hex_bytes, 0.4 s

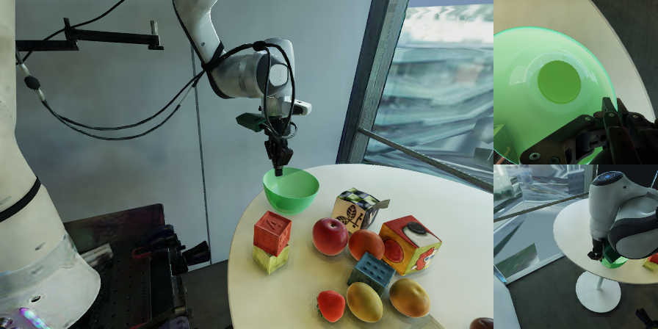R 99 353 597, 6 99 -15, -36 17 92, 4. Camera 429, 1 48 87, 100 -2 0

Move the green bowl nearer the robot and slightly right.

8D179A6C37FF7F8803FE8
